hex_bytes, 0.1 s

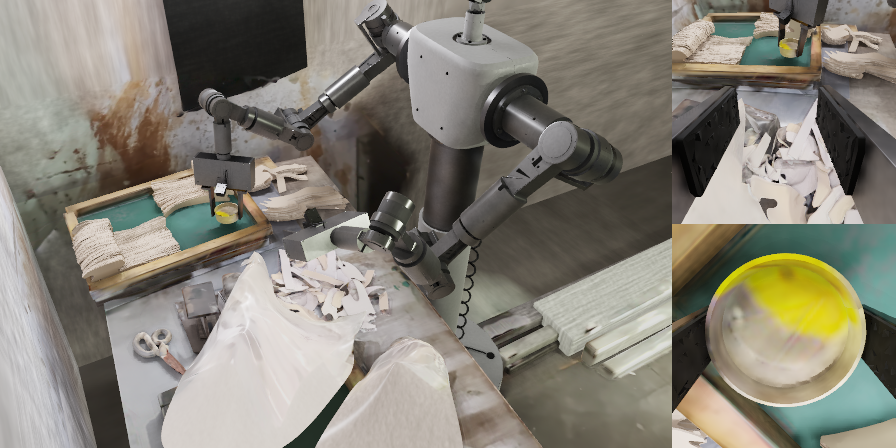R -317 1046 1448, -4 99 -14, -99 -1 17, 73. L -86 839 1090, -52 47 71, 81 0 59, 44. Camera 1126, 0 60 80, 100 0 0

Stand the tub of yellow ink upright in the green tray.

7F6805847800800800A8180080080080080080089D
